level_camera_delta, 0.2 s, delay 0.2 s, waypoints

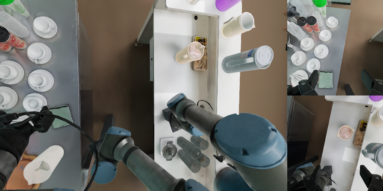R 609 319 149, -22 97 7, 95 20 23, 82. L -250 447 -71, -13 91 40, 98 5 21, 88. Camera 972, 23 97 -6, 97 -23 0

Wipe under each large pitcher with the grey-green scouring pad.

R352604470434517507493 L473582485489519502494
